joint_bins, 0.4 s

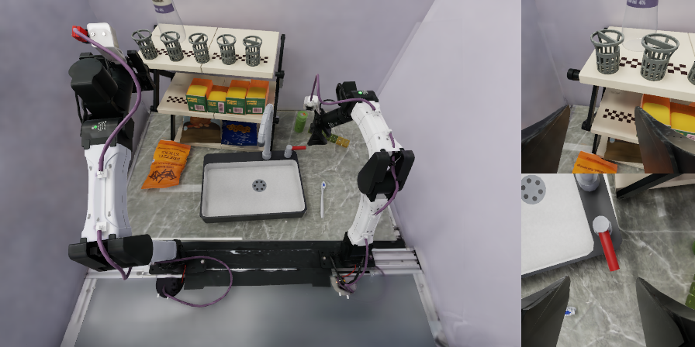R joints 2 116 114 -72 -44 -64, 426 -192 203, 17 71 -68, 96 -26 -3, 69. L joints 5 78 97 -14 0 0, 422 355 498, 99 10 8, 10 -99 0, 69. Camera -131 33 864, 51 -3 -86, -3 -100 2

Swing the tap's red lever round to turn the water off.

128 128 128 128 128 128 205 128 128 128 128 128 128 205
